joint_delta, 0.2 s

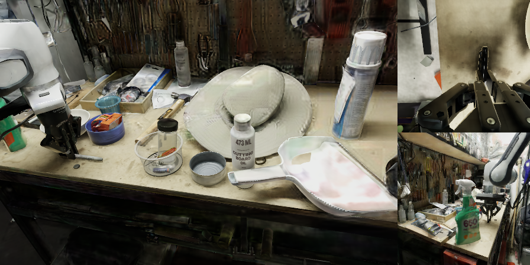R joints 4 3 -17 -148 0 152 75, 436 -105 15, 1 -1 -100, 100 1 1, 12. Camera -25 -627 449, 79 27 -56, 27 -96 -8

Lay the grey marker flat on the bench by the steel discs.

R500500500500500500500514
